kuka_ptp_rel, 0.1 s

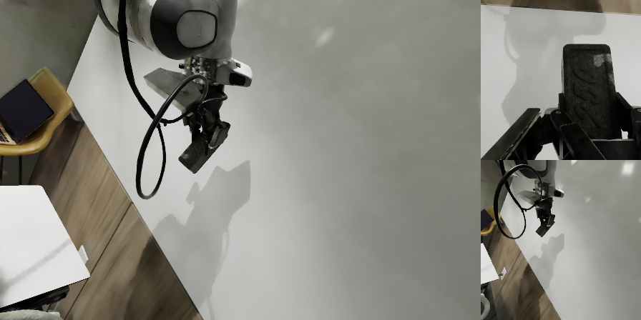R joints 21 -17 -28 -143 -19 159 5, 564 -57 380, 53 -5 -85, -3 100 -7, 49. Camera 139 -410 537, 84 48 -24, 53 -65 55

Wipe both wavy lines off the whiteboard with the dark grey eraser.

PTP_REL {A1 0.36, A2 0.00, A3 0.24, A4 0.18, A5 0.76, A6 -3.00, A7 -0.15}
GRIP(8.8)
